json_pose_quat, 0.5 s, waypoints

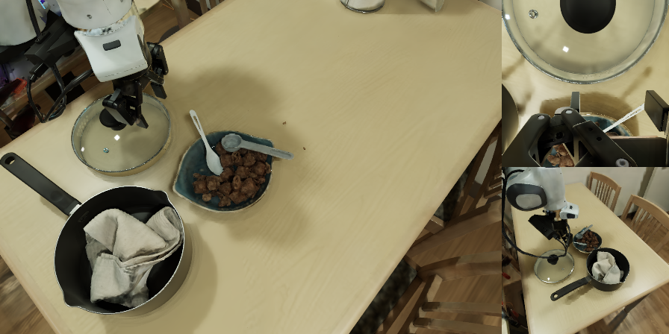R 470 7 118, 2 4 -100, -27 96 3, 66. Camera 841 -171 599, -28 36 -89, 78 62 1
{"arm": {"position": [0.470, 0.007, 0.118], "rotation": [0.011, -0.138, 0.990, 0.017], "gripper": 0.066}}

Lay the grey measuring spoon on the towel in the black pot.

{"arm": {"position": [0.645, 0.085, 0.100], "rotation": [-0.002, -0.153, 0.988, -0.001], "gripper": 0.045}}
